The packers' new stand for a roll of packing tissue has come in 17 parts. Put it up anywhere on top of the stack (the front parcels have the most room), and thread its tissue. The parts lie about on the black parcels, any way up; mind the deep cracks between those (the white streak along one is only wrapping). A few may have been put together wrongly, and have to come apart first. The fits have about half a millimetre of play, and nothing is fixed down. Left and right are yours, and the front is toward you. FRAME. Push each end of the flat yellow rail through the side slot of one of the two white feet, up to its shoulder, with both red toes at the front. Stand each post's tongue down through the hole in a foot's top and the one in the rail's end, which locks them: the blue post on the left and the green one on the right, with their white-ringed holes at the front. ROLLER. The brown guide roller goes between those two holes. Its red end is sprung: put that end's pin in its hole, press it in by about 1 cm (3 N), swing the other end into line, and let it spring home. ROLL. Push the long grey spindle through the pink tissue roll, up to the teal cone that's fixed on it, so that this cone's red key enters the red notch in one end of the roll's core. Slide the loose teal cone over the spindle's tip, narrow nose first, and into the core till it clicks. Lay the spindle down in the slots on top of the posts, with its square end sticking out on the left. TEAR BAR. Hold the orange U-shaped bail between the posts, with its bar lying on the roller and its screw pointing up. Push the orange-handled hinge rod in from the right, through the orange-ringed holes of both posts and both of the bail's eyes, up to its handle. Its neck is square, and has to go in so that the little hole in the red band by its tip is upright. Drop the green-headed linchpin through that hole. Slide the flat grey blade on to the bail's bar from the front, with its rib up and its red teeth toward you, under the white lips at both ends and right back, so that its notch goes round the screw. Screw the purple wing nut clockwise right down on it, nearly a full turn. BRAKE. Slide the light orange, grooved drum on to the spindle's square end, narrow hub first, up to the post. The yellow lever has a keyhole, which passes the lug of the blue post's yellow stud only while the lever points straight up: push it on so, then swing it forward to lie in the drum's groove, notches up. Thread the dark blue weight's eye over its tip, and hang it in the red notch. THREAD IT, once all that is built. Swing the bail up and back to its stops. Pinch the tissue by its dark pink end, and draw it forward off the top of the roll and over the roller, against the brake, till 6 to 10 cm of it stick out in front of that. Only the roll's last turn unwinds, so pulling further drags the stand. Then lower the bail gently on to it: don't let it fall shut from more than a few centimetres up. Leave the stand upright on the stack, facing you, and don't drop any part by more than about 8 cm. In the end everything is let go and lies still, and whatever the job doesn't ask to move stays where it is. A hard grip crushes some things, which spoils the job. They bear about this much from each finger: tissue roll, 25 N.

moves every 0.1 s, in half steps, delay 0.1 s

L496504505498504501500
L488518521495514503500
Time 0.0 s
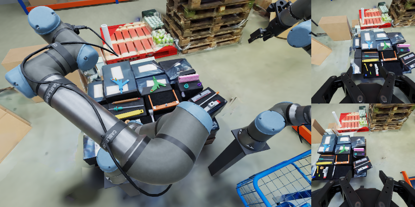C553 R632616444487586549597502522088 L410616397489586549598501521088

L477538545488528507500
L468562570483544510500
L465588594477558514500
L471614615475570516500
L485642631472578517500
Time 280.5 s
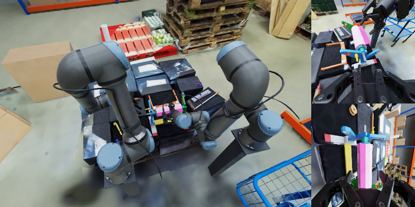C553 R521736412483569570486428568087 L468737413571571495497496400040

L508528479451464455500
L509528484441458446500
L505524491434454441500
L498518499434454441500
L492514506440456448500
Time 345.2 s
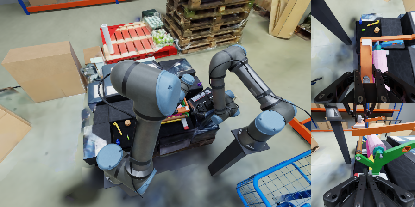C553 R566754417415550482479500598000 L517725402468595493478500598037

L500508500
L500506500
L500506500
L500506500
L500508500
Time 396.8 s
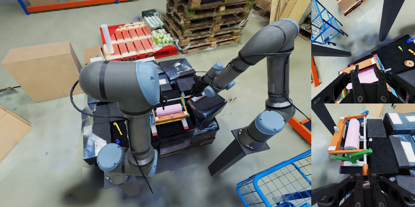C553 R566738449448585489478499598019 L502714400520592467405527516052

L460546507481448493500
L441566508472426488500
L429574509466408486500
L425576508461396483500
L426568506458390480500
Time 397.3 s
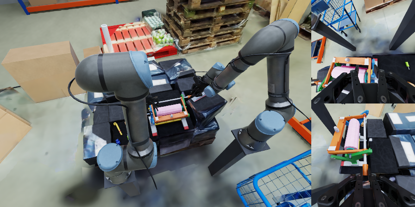C553 R566738449448585489478499598019 L491726402545583467413532463052

L430556505457392475500
L434544506460398474500
L444530507463412475500
L457520506471432479500
L474510505481458486500
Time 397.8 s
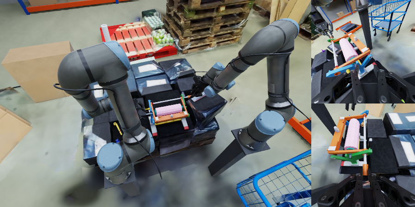C553 R566738449448585489478499598019 L476737404576565493474521406052

L489504503491482493500
hold
hold
hold
hold
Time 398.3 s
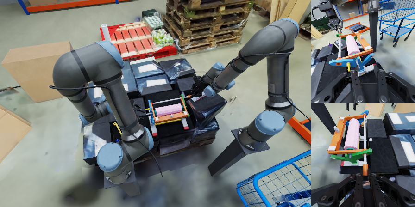C553 R566738449448585489478499598019 L473737404579561500487516402052

L496512501493488494460
L493522504489474488460
L493522502488476490460
L497522503488476490465
L497524503487472488481
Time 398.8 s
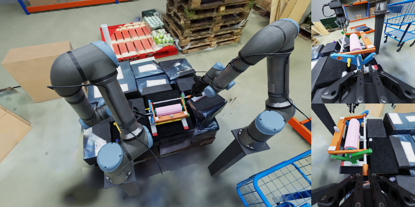C553 R566738449448585489478499598019 L472741405582557506500511401015

L497520503489476488489
L499520504492482491500
L503524505493488494500
L505532505492484491500
L503528503493486494500
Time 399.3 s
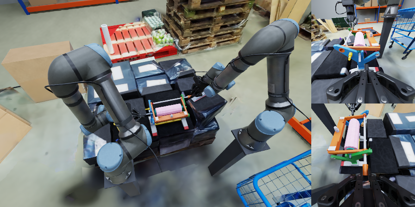C553 R566738449448585489478499598019 L472746406584552515516503401000

L508524502497492497500
L512520501
L514518502
L512516503
L512514503
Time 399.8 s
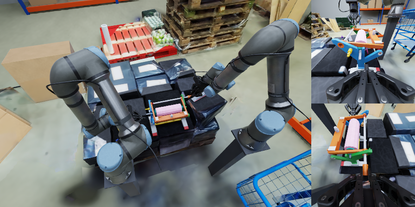C553 R566738449448585489478499598019 L474751406585550518521500402000

L512514503
L510512501
L508510500
L508510500
L508510502
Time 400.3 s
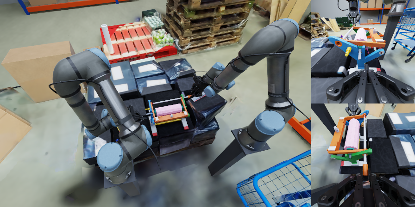C553 R566738449448585489478499598019 L476754407585550518521500402000

L506508502
L506506502
L506506500
L506506500
L504506501
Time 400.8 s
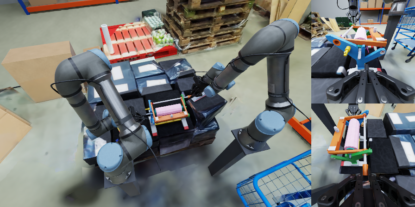C553 R566738449448585489478499598019 L478756407585550518521500402000

L504504501
L504504501
L504504499
L504506499
L504506501
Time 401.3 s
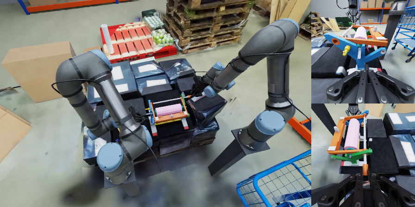C553 R566738449448585489478499598019 L478757407585550518521500402000

L504504501
L504504501
L504504499
L506504500
L504504501
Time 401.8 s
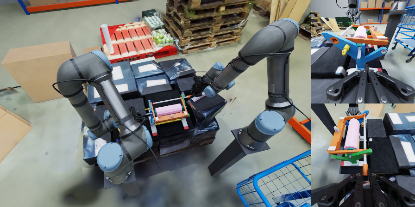C553 R566738449448585489478499598019 L479758407584550518521500402000

hold
hold
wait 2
L506500500
L510500501
L512500501
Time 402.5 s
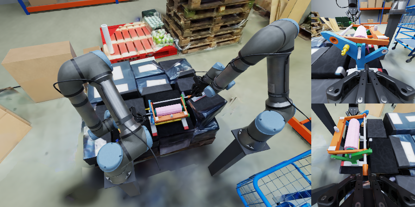C553 R566738449448585489478499598019 L480758408584550518521500402000

L510500501
L508500500
L508500500
L508500500
L508500500
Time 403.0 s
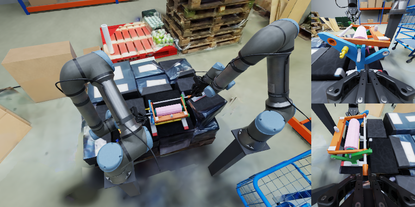C553 R566738449448585489478499598019 L482758408584550518521500402000

L506500500
L506500500
L506502500
L506502500
L506500500
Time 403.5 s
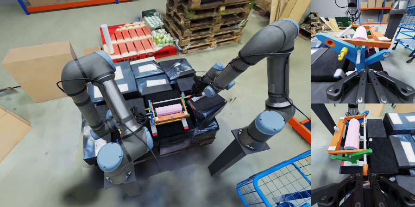C553 R566738449448585489478499598019 L483758408585550518521500402000

L504500501
L506500502
hold
L504500501
L504500501
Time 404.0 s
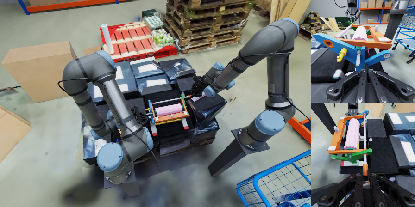C553 R566738449448585489478499598019 L485758408585550518521500402000

hold
L504500501
L504500501
L504500501
hold
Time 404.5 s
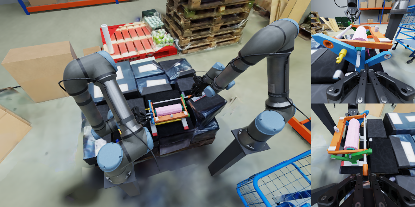C553 R566738449448585489478499598019 L485758409585550518521500402000

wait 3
R496500499
R492500498
R490500497498500499490
R490500499
R494500500
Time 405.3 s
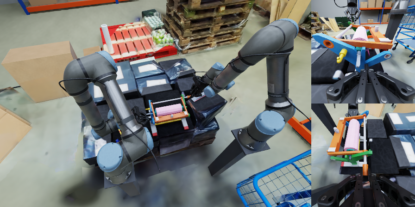C553 R565738448448585488478500598019 L486758409585550518521500402000

R492500500
R492500498
R492500500
R494500500
R494500500
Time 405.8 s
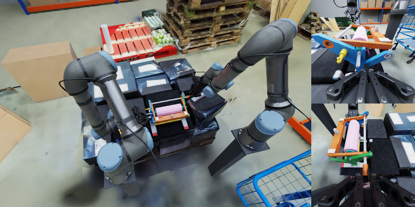C553 R563738448448585488478500598019 L486758409585550518521500402000

R494500498
R494500500
R494500500
R494500500
R494500500
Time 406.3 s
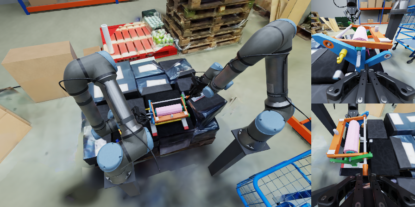C553 R562738448448585488478500598019 L486758409585550518521500402000

R494500500
R494500500
R494500500
R494500500
R492500500
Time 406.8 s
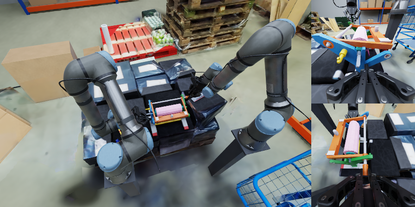C553 R561738448448585488478500598019 L486758409585550518521500402000

R494500500
hold
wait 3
R498500499
R496500499
R496500499
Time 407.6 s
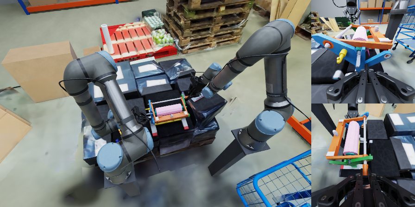C553 R560738447448585488478500598019 L486758409585550518521500402000

R496500499
R494500498
R494500498
R494500498
R496500499
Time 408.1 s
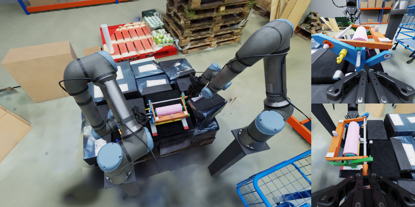C553 R559738447448585488478500598019 L486758409585550518521500402000

R494498498
R496498499
R494500498
R494500498
R494498500
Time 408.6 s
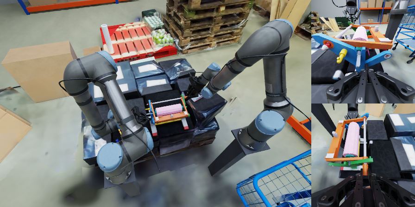C553 R558738447448585488478500598019 L486758409585550518521500402000

R496498499
R496500499
hold
hold
hold
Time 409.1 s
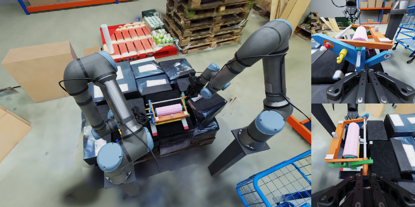C553 R557738447448585488478500598019 L486758409585550518521500402000

hold
R500500500500500500516 L488500497
R500500500500500500516 L477500493
R500500500500500500516 L476500495
R506490502500500500508 L476498497
R512482501 L474498497
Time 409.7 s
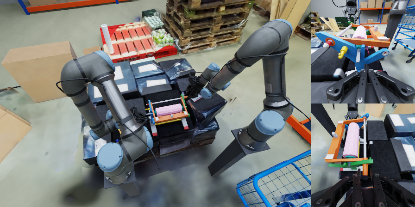C553 R557737447448585488478500598034 L483758408585550518521500402000

R512482501 L476498497
R512482501 L490496493
R514478502 L501494490
R520470504 L504490487
R516474502 L503492490
